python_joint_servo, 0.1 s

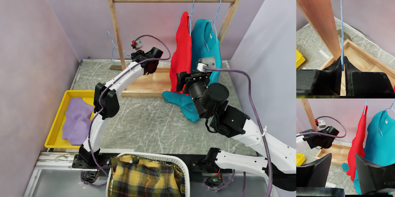R joints 58 52 65 -8 45 -3, 245 -133 425, 97 23 7, 23 -97 0, 60. L joints -36 133 131 -49 -69 -48, 516 111 224, 74 61 -28, 64 -77 -1, 3. Camera -185 -11 884, 56 4 -83, 3 -100 -2
right.servo_j([1.014, 0.909, 1.138, -0.143, 0.783, -0.058])
right.gripper.move(0.060)
left.servo_j([-0.635, 2.324, 2.287, -0.855, -1.198, -0.841])
left.gripper.move(0.003)

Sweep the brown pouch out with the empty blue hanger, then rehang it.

right.gripper.move(0.062)
left.servo_j([-0.635, 2.323, 2.298, -0.870, -1.200, -0.847])
left.gripper.move(0.000)
